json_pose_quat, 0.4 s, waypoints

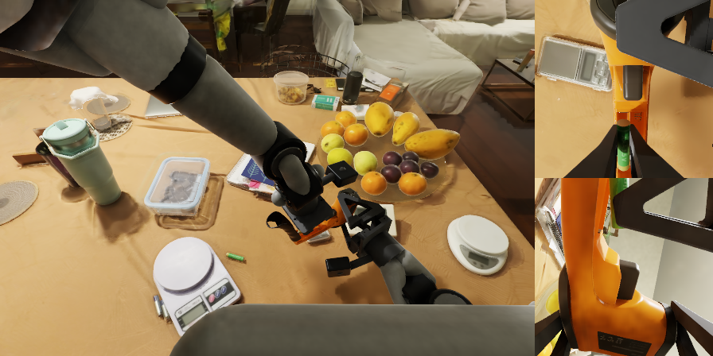R 405 -97 153, 87 50 0, -12 21 97, 72. L 379 -29 142, 19 -32 -93, -88 -48 -1, 9. Base. Camera 63 59 591, 70 1 -71, 1 -100 0
{"right": {"position": [0.405, -0.097, 0.153], "rotation": [0.427, 0.278, 0.649, 0.565], "gripper": 0.072}, "left": {"position": [0.379, -0.029, 0.142], "rotation": [0.093, 0.845, -0.501, 0.165], "gripper": 0.009}, "base": [0.000, 0.000, 0.000]}

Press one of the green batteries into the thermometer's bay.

{"right": {"position": [0.406, -0.098, 0.154], "rotation": [0.431, 0.277, 0.648, 0.563], "gripper": 0.032}, "left": {"position": [0.379, -0.030, 0.136], "rotation": [0.054, 0.854, -0.510, 0.091], "gripper": 0.000}}
